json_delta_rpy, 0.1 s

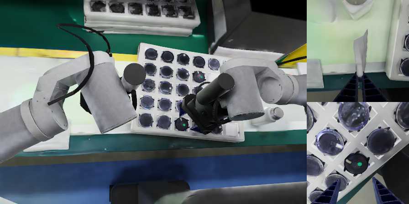R 246 -29 105, 0 0 -100, -79 -62 0, 52. L 291 231 144, 23 0 -97, -2 -100 0, 8. Camera 128 217 739, 28 -20 -94, -5 -98 19

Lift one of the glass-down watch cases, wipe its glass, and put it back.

{"left": {"position": {"x": 9.3, "y": -10.9, "z": 2.5}, "rotation": {"roll": 0.2, "pitch": -2.5, "yaw": 0.5}, "grip": 0.00}}
